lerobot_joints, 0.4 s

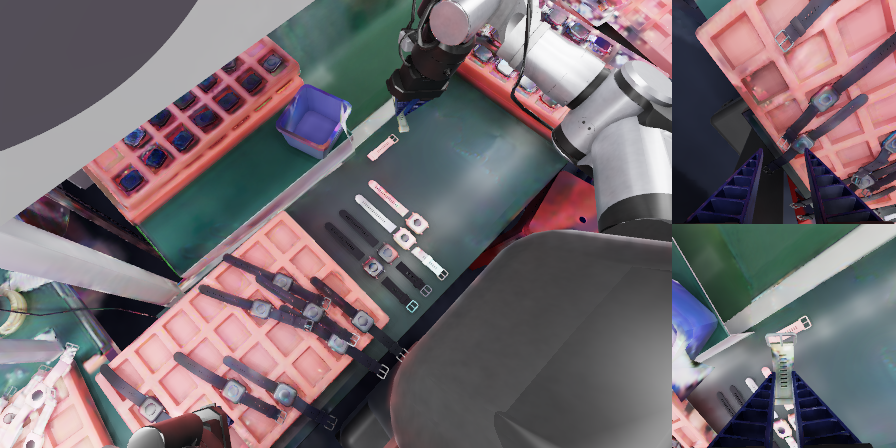R joints -41 -67 17 -74 -75 85 -54, 438 -426 161, 23 9 -97, -51 -84 -20, 18. L joints -16 66 -12 -144 73 105 -32, 207 249 167, 0 0 -100, 87 -49 -1, 44. Camera 176 39 862, 24 -23 -94, -70 -71 0
{"right_j1.pos": -40.5, "right_j2.pos": -66.6, "right_j3.pos": 16.9, "right_j4.pos": -73.7, "right_j5.pos": -74.9, "right_j6.pos": 84.6, "right_j7.pos": -53.8, "right_grip.pos": 18, "left_j1.pos": -16.1, "left_j2.pos": 65.8, "left_j3.pos": -12.2, "left_j4.pos": -143.5, "left_j5.pos": 72.7, "left_j6.pos": 105.2, "left_j7.pos": -32.1, "left_grip.pos": 42}

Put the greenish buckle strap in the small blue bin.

{"right_j1.pos": -48.0, "right_j2.pos": -64.1, "right_j3.pos": 19.7, "right_j4.pos": -76.0, "right_j5.pos": -73.0, "right_j6.pos": 85.5, "right_j7.pos": -61.5, "right_grip.pos": 0, "left_j1.pos": -16.1, "left_j2.pos": 65.8, "left_j3.pos": -12.2, "left_j4.pos": -143.5, "left_j5.pos": 72.7, "left_j6.pos": 105.2, "left_j7.pos": -32.1, "left_grip.pos": 42}
